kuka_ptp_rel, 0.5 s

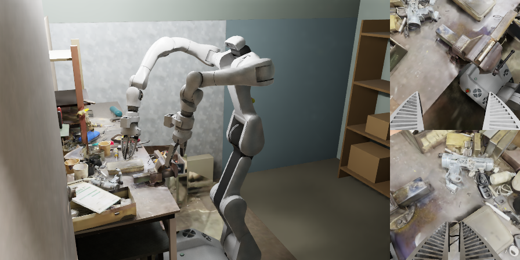R joints 43 -8 -150 -80 121 -21 12, 473 5 96, 24 34 -91, 82 -57 0, 18. L joints -64 80 140 -126 -75 64 -17, 296 277 171, 17 -20 -97, -77 -64 -1, 119. Base. Camera 736 1709 863, -33 -88 -34, -94 35 0

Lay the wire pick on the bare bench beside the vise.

R: PTP_REL {A1 1.63, A2 2.41, A3 4.06, A4 -1.89, A5 5.31, A6 -0.90, A7 -5.46}
R: GRIP(12.8)
